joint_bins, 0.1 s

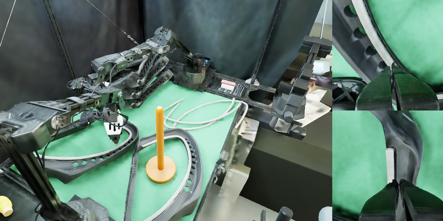R joints -21 43 -46 -5 82 54, 210 71 110, 14 11 -98, 28 -96 -7, 0. L joints 11 5 23 6 70 -123, 75 158 83, 8 16 -98, 65 -75 -7, 0. Camera -335 523 723, 34 -65 -68, -89 -47 1

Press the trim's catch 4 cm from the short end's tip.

128 129 128 128 128 129 0 128 128 128 128 128 128 0
